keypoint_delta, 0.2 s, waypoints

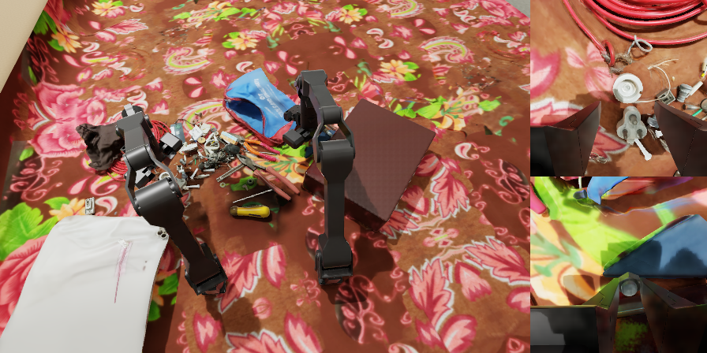R 135 789 573, 9 99 -11, 76 0 65, 16. L -345 773 459, -12 99 8, 55 0 84, 50. Camera 844, -2 87 49, 100 2 0

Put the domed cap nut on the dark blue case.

R509524503505501507495501498 L504503501496500495503500502
